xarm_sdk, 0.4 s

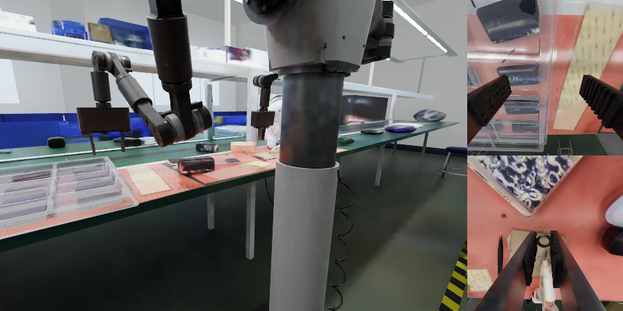R 440 -261 82, 11 -2 -99, 6 -100 2, 14. L 473 439 97, 0 0 -100, 0 -100 0, 80. Camera -361 573 237, 76 -61 -21, -63 -78 0
right.set_servo_cartesian([440.2, -261.3, 82.4, 178.7, -6.2, 3.4])
right.set_gripper_position(152)
left.set_servo_cartesian([473.3, 439.3, 97.3, 179.7, 0.1, 0.2])
left.set_gripper_position(850)

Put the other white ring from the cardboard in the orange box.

right.set_servo_cartesian([459.5, -249.0, 80.8, 178.6, -8.4, 3.4])
right.set_gripper_position(86)
left.set_servo_cartesian([473.2, 439.5, 97.2, 179.7, 0.2, 0.1])
